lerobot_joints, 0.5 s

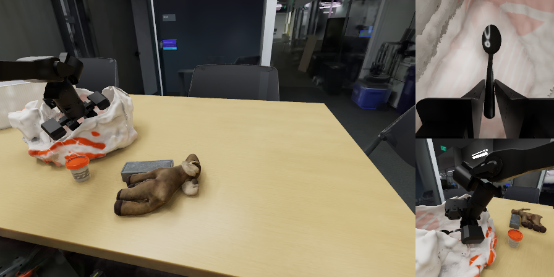R joints 39 137 128 -49 -5 -47, 446 387 56, 35 41 -84, 94 -11 34, 12. Camera 170 -320 339, 71 54 -45, 60 -80 -2
{"j1.pos": 39.5, "j2.pos": 136.7, "j3.pos": 128.0, "j4.pos": -49.1, "j5.pos": -5.4, "j6.pos": -47.3, "grip.pos": 14}

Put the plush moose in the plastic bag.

{"j1.pos": 39.4, "j2.pos": 133.1, "j3.pos": 125.6, "j4.pos": -49.0, "j5.pos": -4.5, "j6.pos": -42.4, "grip.pos": 40}
